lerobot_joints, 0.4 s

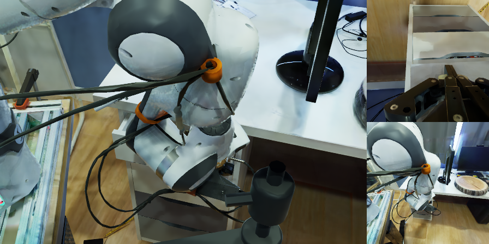R joints -19 66 13 -125 -50 196 -32, 425 146 -113, 8 40 -91, -93 36 8, 0. Camera 280 -536 708, 9 73 -68, 99 -12 0
{"j1.pos": -18.7, "j2.pos": 66.3, "j3.pos": 13.4, "j4.pos": -125.5, "j5.pos": -49.9, "j6.pos": 195.6, "j7.pos": -31.6, "grip.pos": 0}

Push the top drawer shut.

{"j1.pos": -22.0, "j2.pos": 76.4, "j3.pos": 20.8, "j4.pos": -116.6, "j5.pos": -51.4, "j6.pos": 195.4, "j7.pos": -32.9, "grip.pos": 0}
